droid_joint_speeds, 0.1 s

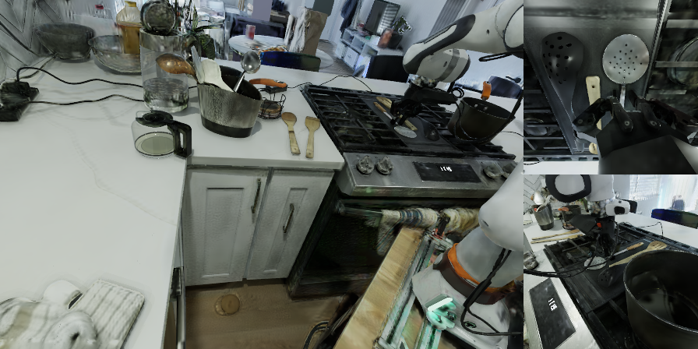R joints -29 18 -28 -110 14 131 -23, 374 -520 38, 8 -7 -99, 66 75 0, 30. Camera 225 620 447, 43 -65 -63, -74 -65 16

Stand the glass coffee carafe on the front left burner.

[0.00, 0.01, 0.00, 0.01, 0.00, -0.01, 0.00, 0.64]
